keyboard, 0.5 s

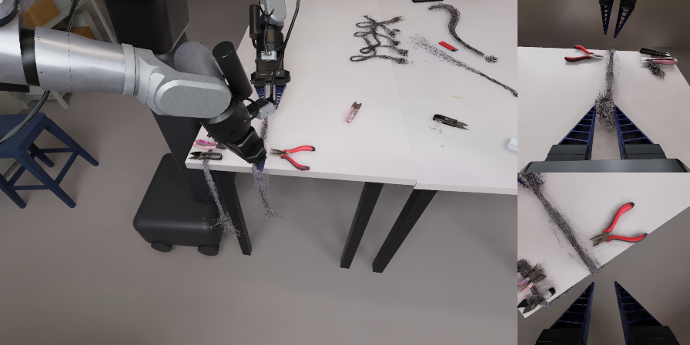R -58 506 453, 23 94 26, 73 0 -68, 39. L -16 526 705, -6 53 -85, -100 1 8, 34. Camera 552, -8 76 64, 100 10 0

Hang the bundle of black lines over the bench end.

R> d10 r9 w3 e11 z7 L> a13 r1 s61 x5
